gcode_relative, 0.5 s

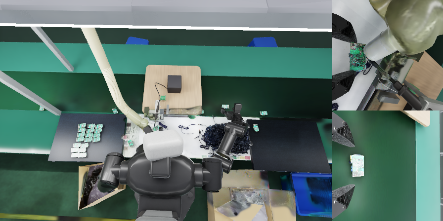R 560 -511 58, 75 0 -66, 0 -100 0, 76. L 344 74 89, 68 5 -73, 38 -88 29, 56. Camera -40 -34 1407, 38 3 -92, 4 -100 -1

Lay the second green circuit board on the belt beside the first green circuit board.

T1 G91 G1 X0.0 Y0.0 Z0.0 A0.0 B0.0 C0.0 S76.2
T2 G91 G1 X-16.9 Y-24.0 Z14.6 A6.8 B-1.7 C-15.3 S43.8
